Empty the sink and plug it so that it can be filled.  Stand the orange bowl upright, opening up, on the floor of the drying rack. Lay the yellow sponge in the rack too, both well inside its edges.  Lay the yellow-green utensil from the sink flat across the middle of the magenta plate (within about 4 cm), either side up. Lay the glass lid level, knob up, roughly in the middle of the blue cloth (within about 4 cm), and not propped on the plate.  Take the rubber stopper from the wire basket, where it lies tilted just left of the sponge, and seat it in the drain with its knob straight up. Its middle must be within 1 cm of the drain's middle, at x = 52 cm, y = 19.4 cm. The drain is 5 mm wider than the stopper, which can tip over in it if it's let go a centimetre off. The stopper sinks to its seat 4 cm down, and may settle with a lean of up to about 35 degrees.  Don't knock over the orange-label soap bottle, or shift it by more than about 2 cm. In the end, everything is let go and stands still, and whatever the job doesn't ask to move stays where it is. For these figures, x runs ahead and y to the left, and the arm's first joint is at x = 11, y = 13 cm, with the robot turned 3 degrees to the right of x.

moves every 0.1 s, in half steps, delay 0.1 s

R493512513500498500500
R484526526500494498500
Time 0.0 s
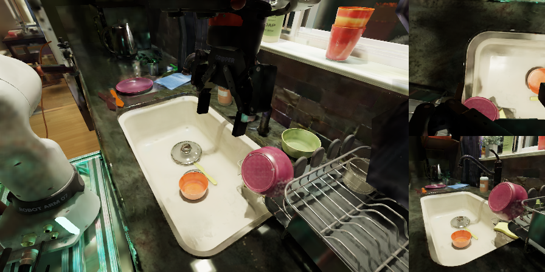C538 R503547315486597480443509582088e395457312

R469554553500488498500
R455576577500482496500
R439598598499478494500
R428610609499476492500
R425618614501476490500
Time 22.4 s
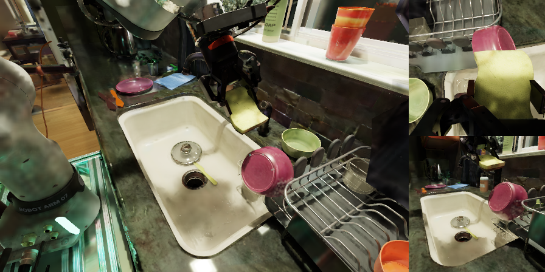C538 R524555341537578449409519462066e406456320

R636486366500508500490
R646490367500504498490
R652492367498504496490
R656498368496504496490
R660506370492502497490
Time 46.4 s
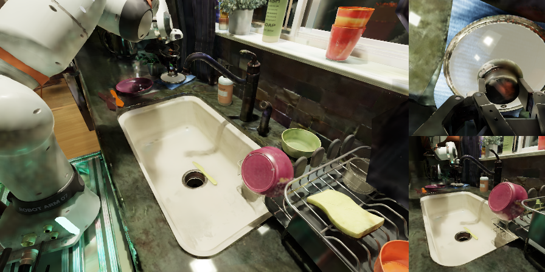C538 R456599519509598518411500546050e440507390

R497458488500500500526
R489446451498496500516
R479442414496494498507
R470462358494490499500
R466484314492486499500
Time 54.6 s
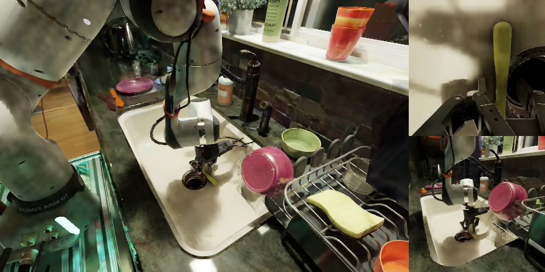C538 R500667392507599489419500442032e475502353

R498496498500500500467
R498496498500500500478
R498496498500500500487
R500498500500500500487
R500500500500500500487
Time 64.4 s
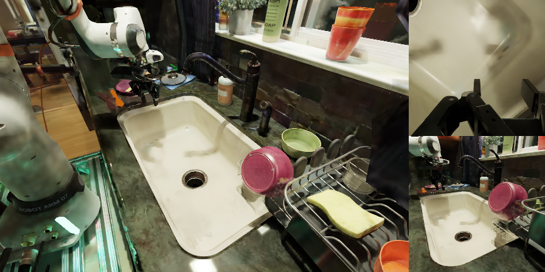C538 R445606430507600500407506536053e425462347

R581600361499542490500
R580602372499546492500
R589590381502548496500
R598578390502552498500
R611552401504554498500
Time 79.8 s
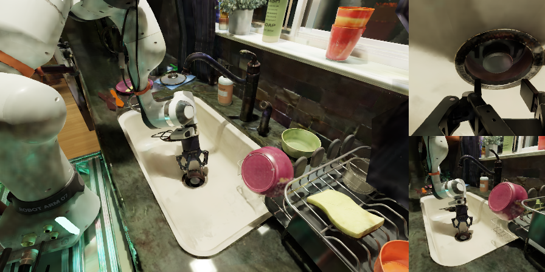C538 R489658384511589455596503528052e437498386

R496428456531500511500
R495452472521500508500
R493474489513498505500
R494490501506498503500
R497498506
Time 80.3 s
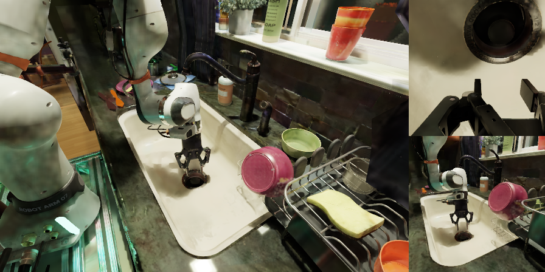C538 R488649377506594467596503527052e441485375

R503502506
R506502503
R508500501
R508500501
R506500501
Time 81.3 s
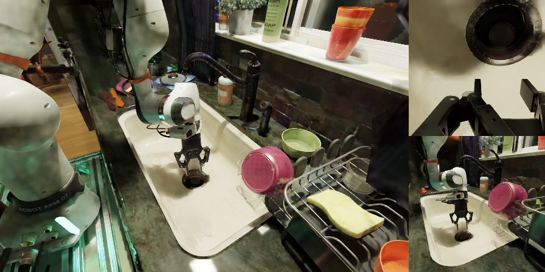C538 R488649378506595469596504528052e441485374

hold
hold
hold
hold
hold
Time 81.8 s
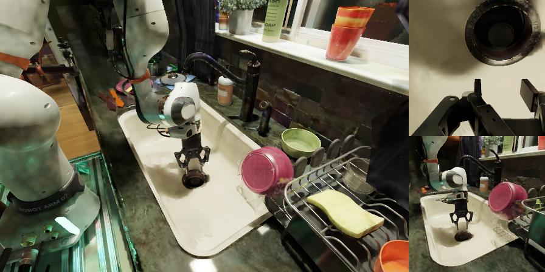C538 R488649378506595469596503528052e441485374

hold
hold
hold
hold
hold
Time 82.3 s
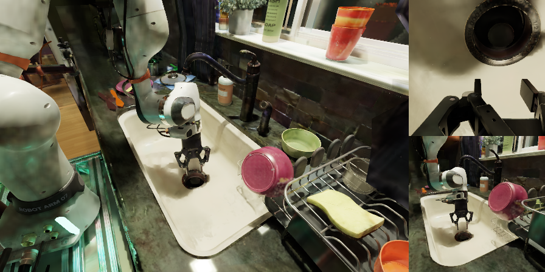C538 R488649378506595469596504528052e441485374

hold
hold
hold
hold
hold
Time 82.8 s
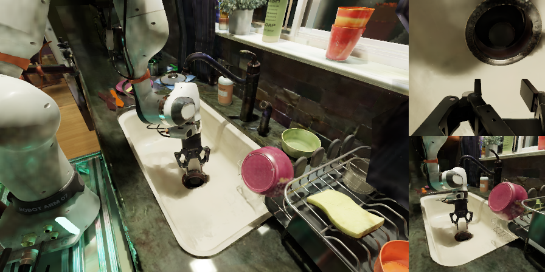C538 R488649378506595469596504528052e441485374

done
